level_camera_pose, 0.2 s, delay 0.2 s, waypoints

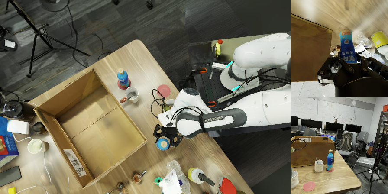R 88 1053 45, -30 75 -59, 89 0 -45, 60. Camera 1233, 0 96 27, 100 0 0
R522763261470575441589500455060

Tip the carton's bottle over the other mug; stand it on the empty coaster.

R529759270483591463591501459021
